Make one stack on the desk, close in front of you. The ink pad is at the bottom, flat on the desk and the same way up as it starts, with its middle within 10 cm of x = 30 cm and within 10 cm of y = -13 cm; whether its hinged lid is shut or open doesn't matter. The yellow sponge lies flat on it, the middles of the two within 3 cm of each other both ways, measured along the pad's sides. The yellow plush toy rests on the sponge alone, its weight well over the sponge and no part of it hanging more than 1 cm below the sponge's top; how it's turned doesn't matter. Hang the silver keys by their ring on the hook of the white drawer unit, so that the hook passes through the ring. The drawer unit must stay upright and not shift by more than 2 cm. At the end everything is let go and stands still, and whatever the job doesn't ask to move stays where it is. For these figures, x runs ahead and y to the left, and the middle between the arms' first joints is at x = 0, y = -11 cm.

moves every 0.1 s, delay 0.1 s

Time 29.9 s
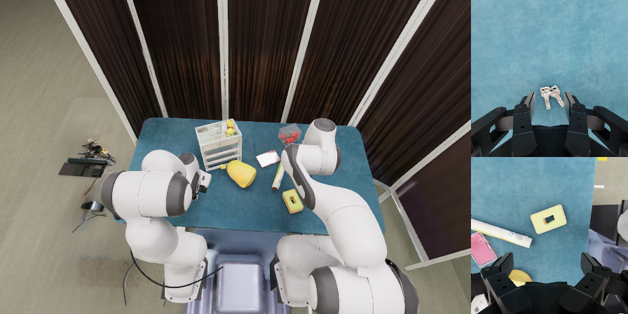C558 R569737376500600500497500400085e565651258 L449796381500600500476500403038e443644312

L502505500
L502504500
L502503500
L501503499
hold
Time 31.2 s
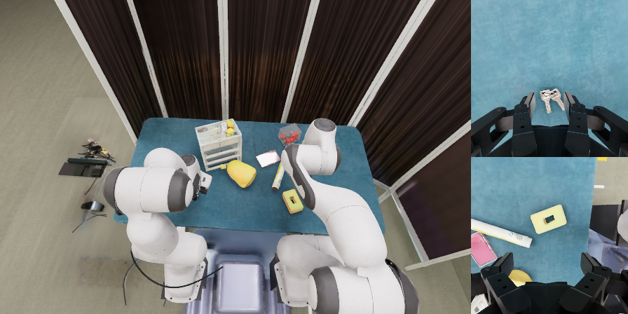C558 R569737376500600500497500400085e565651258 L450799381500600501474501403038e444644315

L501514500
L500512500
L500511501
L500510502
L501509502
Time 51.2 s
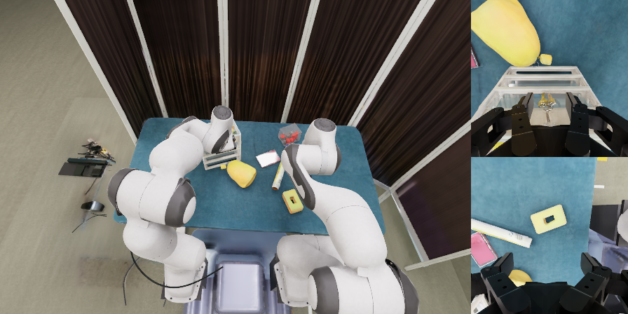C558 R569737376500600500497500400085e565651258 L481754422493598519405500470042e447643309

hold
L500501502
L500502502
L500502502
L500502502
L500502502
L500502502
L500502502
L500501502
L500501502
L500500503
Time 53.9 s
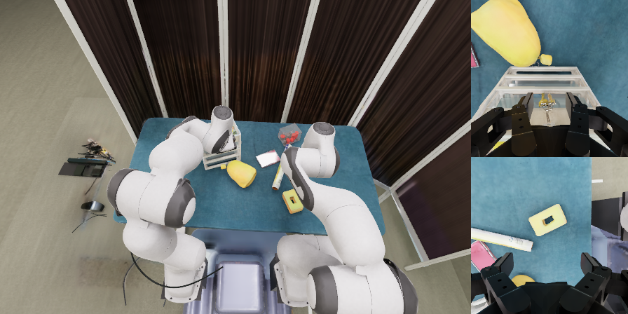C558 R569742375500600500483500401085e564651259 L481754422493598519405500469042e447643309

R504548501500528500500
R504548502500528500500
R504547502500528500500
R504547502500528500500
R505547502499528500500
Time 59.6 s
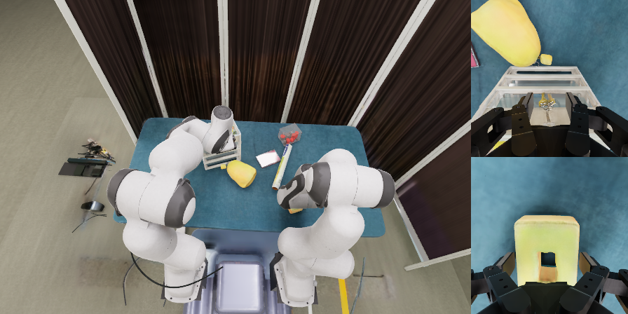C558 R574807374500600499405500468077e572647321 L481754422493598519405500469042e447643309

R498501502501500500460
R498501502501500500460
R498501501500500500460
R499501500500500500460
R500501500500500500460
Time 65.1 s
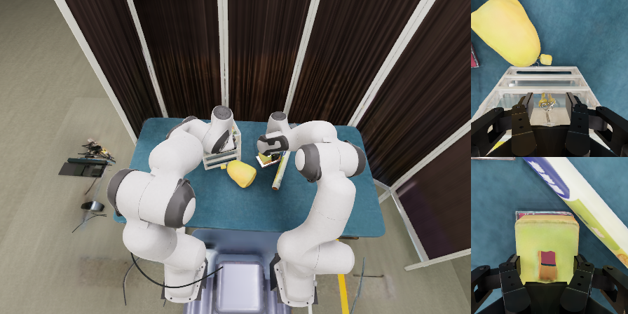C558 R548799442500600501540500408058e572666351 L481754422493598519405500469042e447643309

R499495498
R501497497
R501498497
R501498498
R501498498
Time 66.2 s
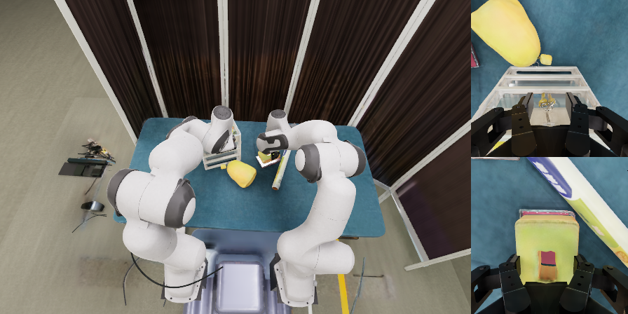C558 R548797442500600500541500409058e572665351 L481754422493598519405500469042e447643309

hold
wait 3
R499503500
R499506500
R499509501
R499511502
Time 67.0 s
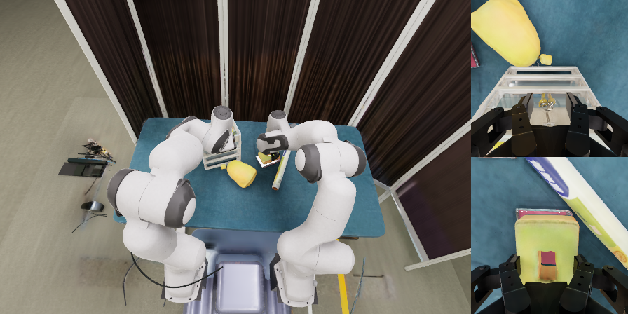C558 R548798441501600499541499409058e572665350 L481754422493598519405500469042e447643309

R499513503
R499513505
R499515506
R499517507
R500516507
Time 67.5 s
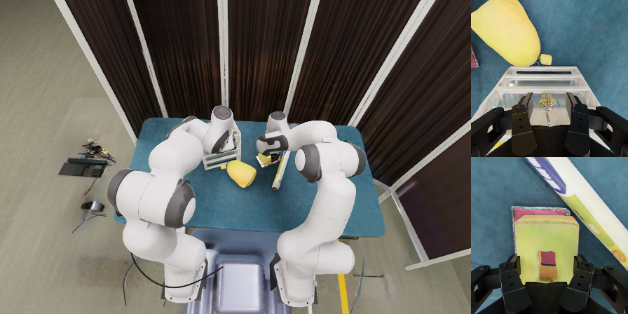C558 R548799440500600498541498409058e572665351 L481754422493598519405500469042e447643309

R500514508
R500511508
R500509508
R500509508
R500509508
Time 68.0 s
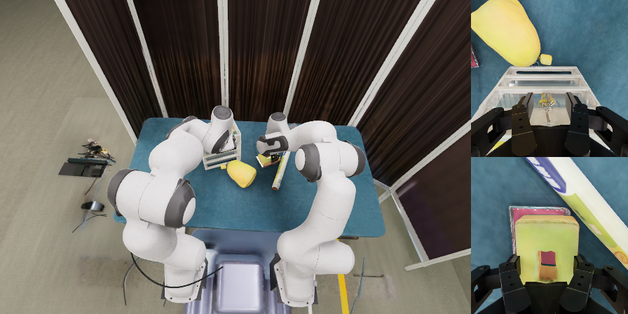C558 R548801440500600498541498409058e572666352 L481754422493598519405500469042e447643309

R500508507
R499507506
R498504505
R498501505
R499499504
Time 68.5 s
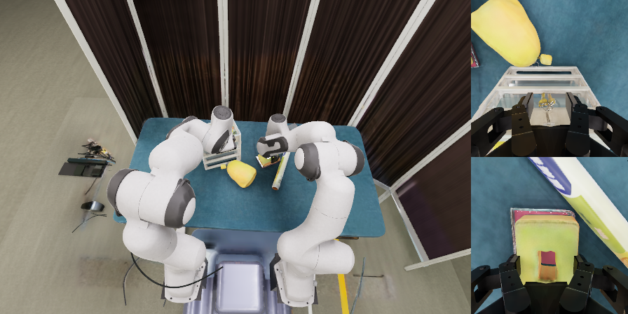C558 R548803441500600500542500409058e572667353 L481754422493598519405500469042e447643309

R500499502
hold
hold
hold
hold
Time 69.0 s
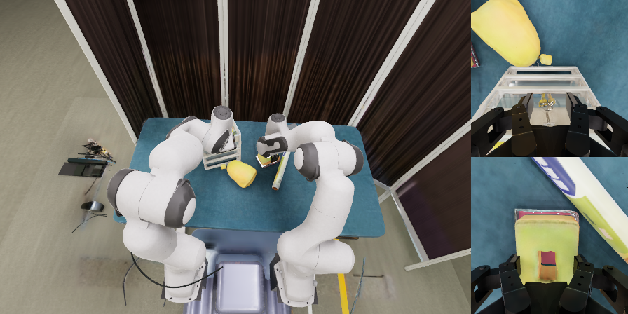C558 R548803442500600500541500409058e572668353 L481754422493598519405500469042e447643309

hold
R500499499500500500527
R500499499500500500527
R500499499500500500527
R500499499500500500521
R500499499500500500513
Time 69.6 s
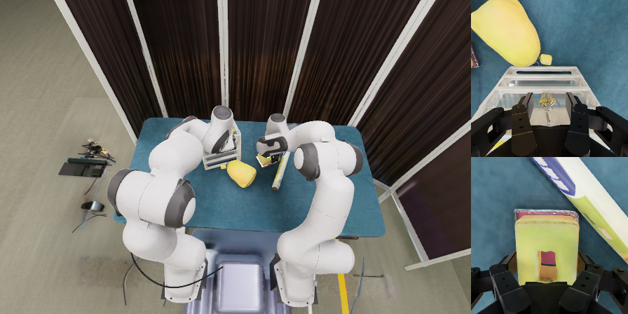C558 R548803442500600500541500409076e572668353 L481754422493598519405500469042e447643309

hold
hold
hold
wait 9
R500489499 L509509499499494500540
R500479499 L518517498498488501540
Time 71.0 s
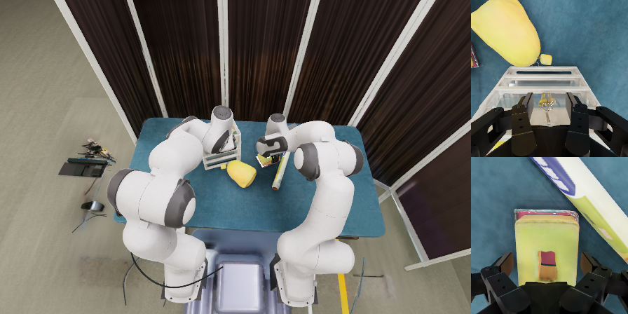C558 R548803442500600500541500409085e572667353 L481754422493598519405500469044e447643310

R502469499499496500500 L527528498496482502540
R504461498499492500500 L533536499495479502531
R504469498499492501500 L526529502495484502522
R509475500499487502500 L525530505494483502514
R513482501498482502500 L526531505494480502505
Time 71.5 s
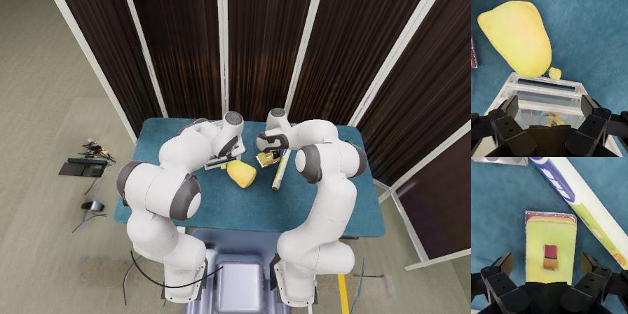C558 R548793443502600502546501411085e572664349 L489763419490598515412498452082e450645316

R511490499497485502500 L520523505495484503500
R513491502497483502480 L522528504494483503500
R514489505498480502480 L524533503493481503500
R510490505498484502483 L519526504494484502500
R513489507498482502492 L516530504494484502500
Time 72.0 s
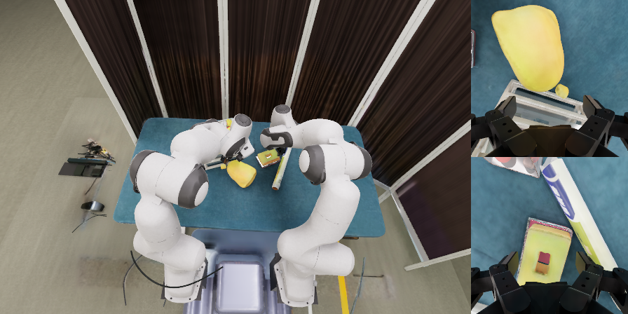C558 R553790444502600501563500422069e575662347 L496773418487599508424495435085e454648326

R515489509498479502500 L514533504494483502500
R518489511498476502500 L510525503495487502500
R520489512498474502500 L508517503496491502500
R521491513498474502500 L506508503497495502500
R521492514498473502500 L505502503498496502500
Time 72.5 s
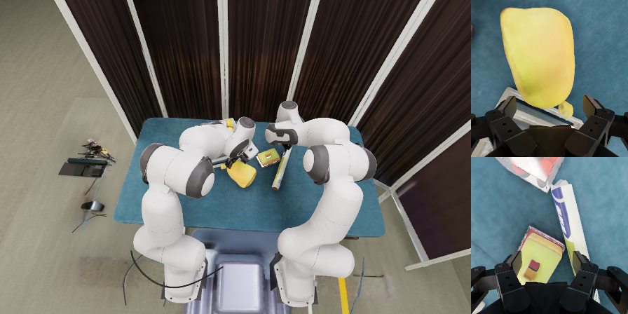C558 R560786447502600501581499441065e578662346 L499782418485599502434492425085e458652334

R514496511499481502500 L505499503498497502500
R512498512499482502500 L504499502498498502500
R511501511498482502500 L504501502498498502500
R510501511498482502500 L502502501
R508502511498487502500 L501503501
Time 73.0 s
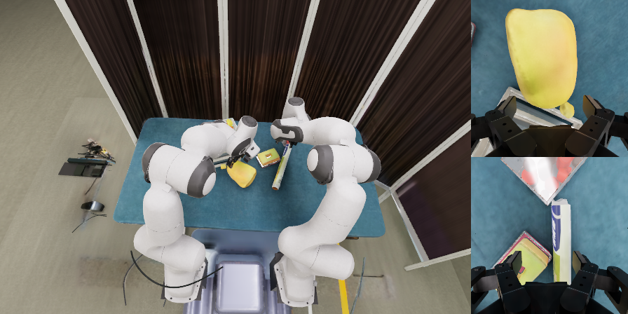C558 R567783449502600501592499462065e580662346 L500781419484599501436490424085e458653335

R507503510499489502500 L499502500
R506504510499489502500
R506504510498488502500
R507503510498488502500
R508503511498488502500 L501498499
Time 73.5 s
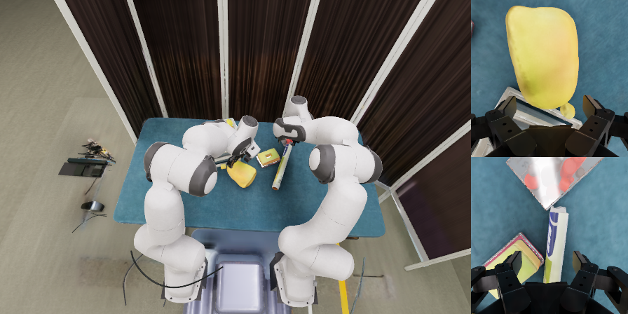C558 R570783451502600501596498474065e582663346 L500782419483599500437489423085e459654336

R506503510499490502500 L501498499
R503504508499493502500 L501499499
R501504506499495502500 L500499498
R499504505499496502500
R499503505499497502500
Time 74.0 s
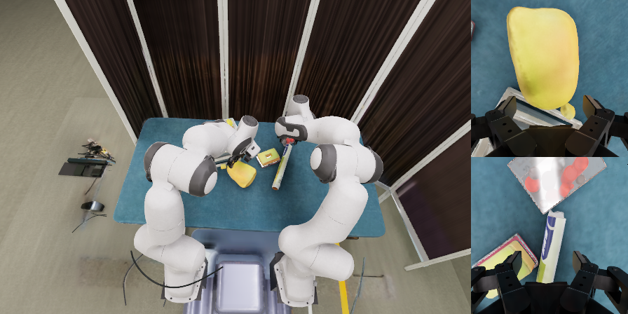C558 R572782452502600501598498481065e583664347 L500782419483599500437489423085e459654336

R499503505499497503500
R500503505499498502500
R500503504
R500502503
hold
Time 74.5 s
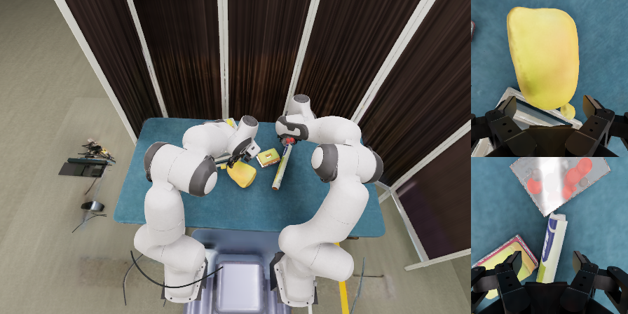C558 R572783453500600501599500483065e585665348 L500782419483599500437489423085e459654336

hold
R499499499
R499498498
R500499498
R500499498
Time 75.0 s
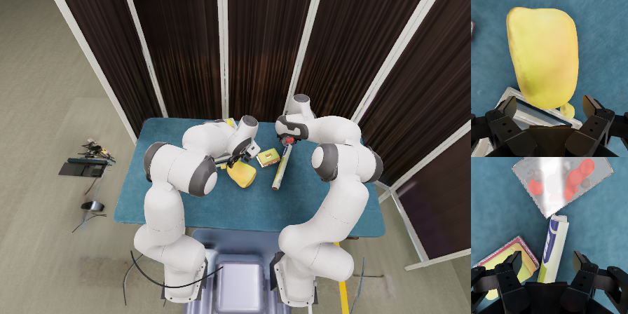C558 R572784454500600500599500484065e585666349 L500782419483599500437489423085e459653335

R500499498
R500499498
R500499498
R500499498
R500499498 L500506501
R500499498 L499511501
R500499498 L499518502500501499500
R500499498 L499524503
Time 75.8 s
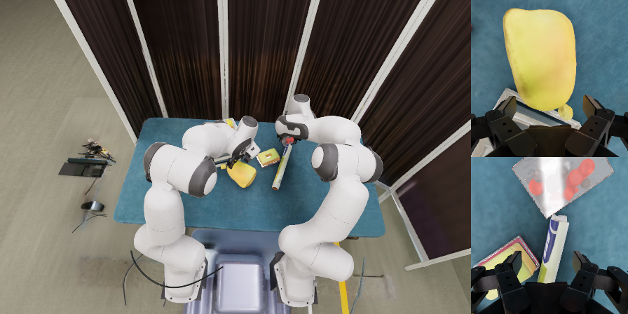C558 R572784454500600500599500484065e585666349 L500783418483599499437488424085e459653335

R500499498 L500522506
R500499498 L499523507
R500499498 L498522509
L497518509
L496517510
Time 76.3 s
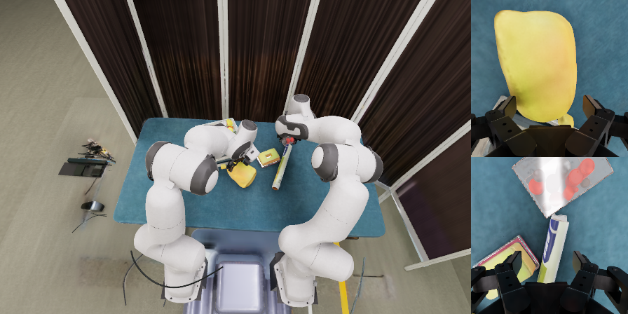C558 R572783454500600500599500484065e585666349 L500788417484599498436488424085e460655337

L496516510
L496517510
L496516509
L495518508
L495519508
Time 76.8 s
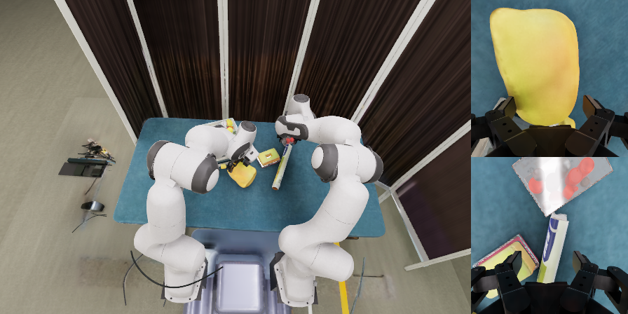C558 R572783453500600500599500484065e585665348 L500790417484599498436489424085e460656339

L495518507
L495515508
L496512508
L496510509
L496509509
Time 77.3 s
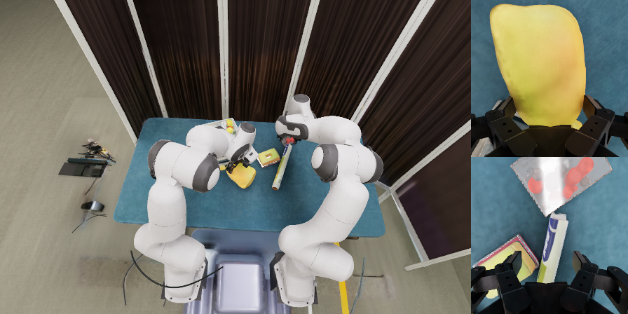C558 R572783453500600500599500483065e585665348 L499792417485599498436488424085e461656340

L496509509
L497508508
L498507506
L499505505
L501503504
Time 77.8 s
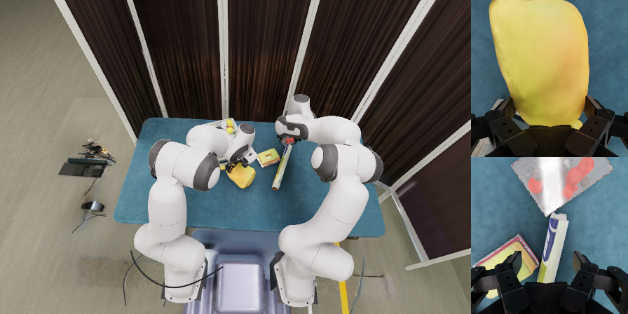C558 R572783453500600500599500483065e585665348 L498794418484599499435489425085e461657341

L502501503
L502501503
L502500502
L502500502
L502500501
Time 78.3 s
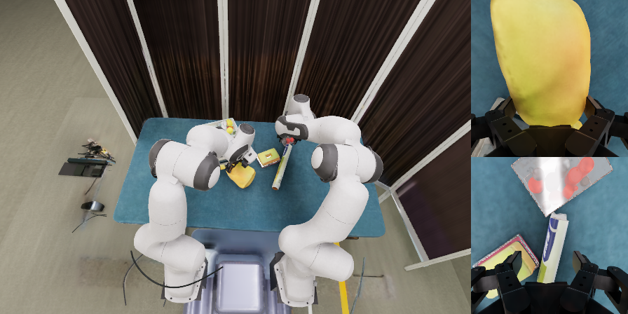C558 R572783453500600500599500483065e585665348 L498795419484599500436489424085e461658341

hold
hold
hold
hold
L501500499500501500460
L501500499500501500460
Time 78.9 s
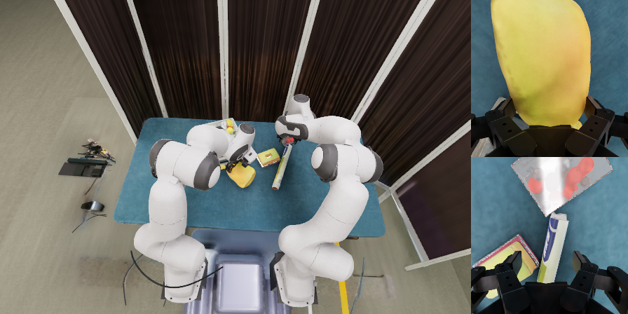C558 R572783453500600500599500483065e585665348 L498795419484599500436490424083e461658342

L501500499500500500460
L501502498500500500460
L501502498499500500460
L501502498499500500460
L501502498
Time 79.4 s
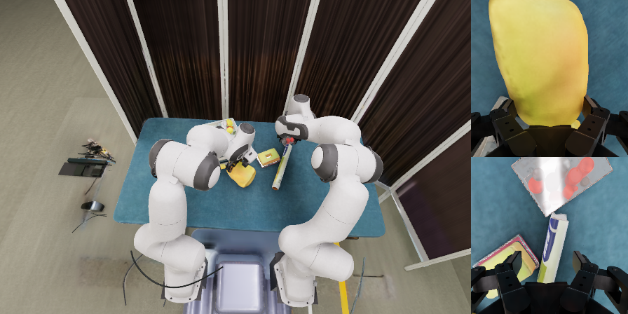C558 R572783453500600500599500483065e584665348 L498794420484599500436490424078e461658342

L501502498
L501502498
L501502498
L501502498
L501502498
L500502498
L500502498
L500502498
L500502498
L500502498
L500502498
L500502498
L500502498
L500502498
L500502498
L500502498
R487506502 L501496496
R474512504 L502491494
R464521506 L503485491
R459530507 L503478487
R460536509 L503472484499499500490
R474531510 L501472484
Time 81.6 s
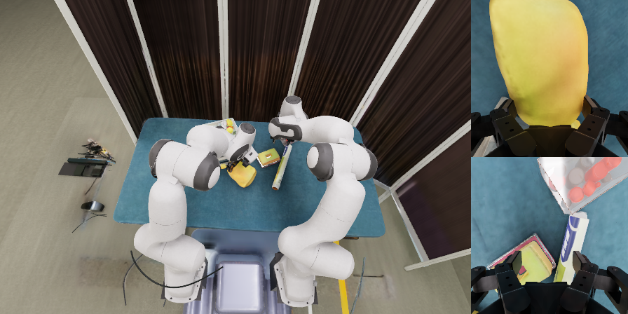C558 R561787454500600500599500483065e581667351 L499794420484599501435490424078e461657341

R485531510 L487471475499493501490
R493532510 L473471466498489501490
R496533510 L464471459498486501490
R497526508 L456473456498484500490
R497518507 L452475455499483500490
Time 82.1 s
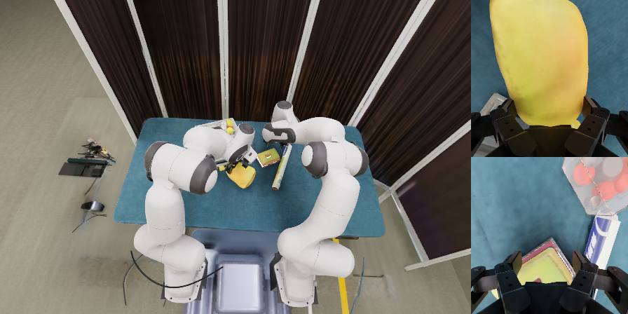C558 R555797455499600500598501483065e579672356 L496790415484599500442490419078e459654336

R499510507 L450478454499483500490
R500505507 L460481461499486500490
R501504507 L462483463500486499490
R500505505 L462485463501486499490
R500505502 L459486462501484498490
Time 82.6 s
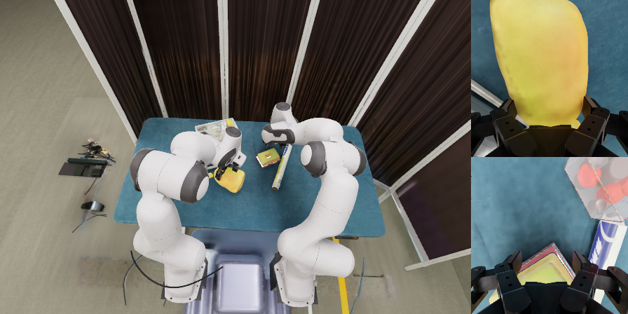C558 R554799456500600500599500483065e579675358 L481787405483598495458488410078e453649327

R499504501 L465486467501487498490
L464486466501487498490
L465487466501486498490
R499498500 L466488466501486498490
R499498499 L468488468501487498490
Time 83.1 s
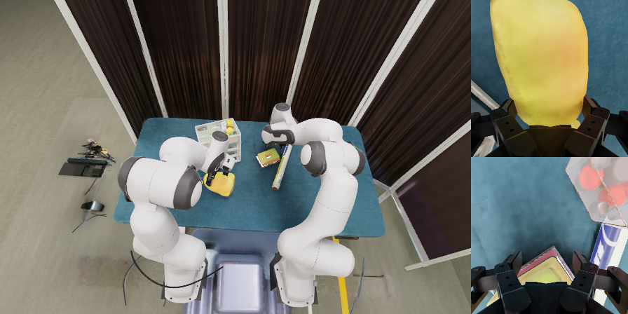C558 R554801457500600500599500483065e580676359 L468787396483598492473488405077e449646320

R499498499 L477488474501490498490
R500499498 L481488477501492498490
R500499498 L485489480502493498490
R501499498 L486489481501493498490
R501499498 L487490482501494498490
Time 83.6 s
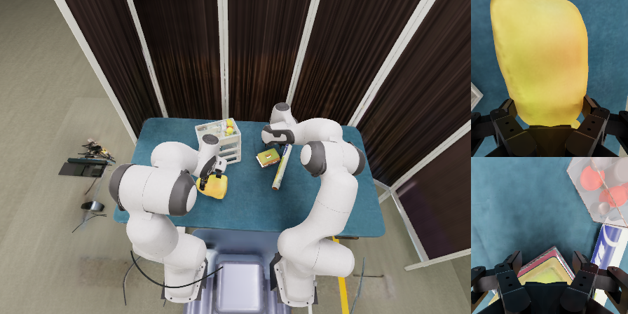C558 R554801457500600500599500483065e580676359 L460787391484598491483488402077e446644315

R501499498 L487490483501494498490
R501499498 L488490484501495498490
R501499498 L489490484501495498490
R501499498 L490490484501495498490
R501499498 L492490486501496498490
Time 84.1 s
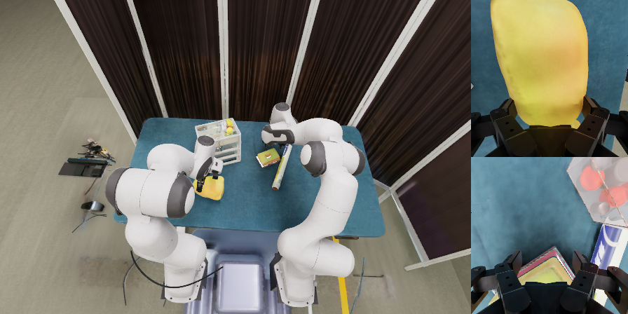C558 R554801457500600500599500483065e580676359 L456787389485598490487488402077e445644313

R501499498 L494490487501497498490
R501499498 L496490489501497498490
R501499498 L497490490501498498490
R501499498 L497491490501498498490
R500499498 L498491490501498498490
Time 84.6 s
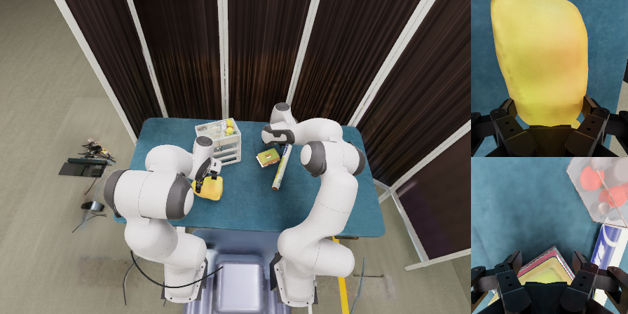C558 R554801457500600500599500483065e580676359 L454786388485598490489488401077e444643311

R500499498 L498491491
L498492494
L499493497
L499496499
hold
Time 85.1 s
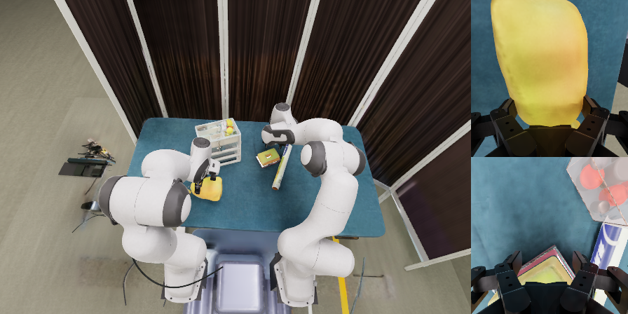C558 R554801457500600500599500483065e580676359 L454784385487599491492490401077e443643306

hold
L499502500
L500502501
L500502501
L500502501
